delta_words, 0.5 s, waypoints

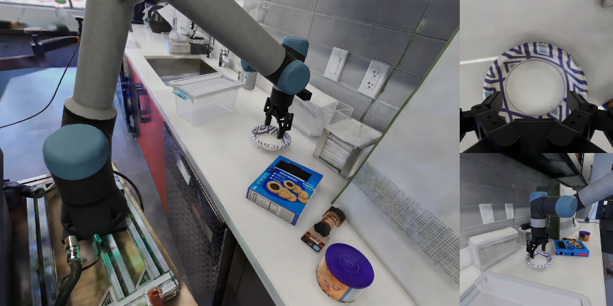R 207 406 740, 0 100 1, 35 0 -94, 85. Camera 464, 7 58 81, 99 -12 0

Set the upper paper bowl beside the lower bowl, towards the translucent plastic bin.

R left 1 down 45 near 1 tipaway 0
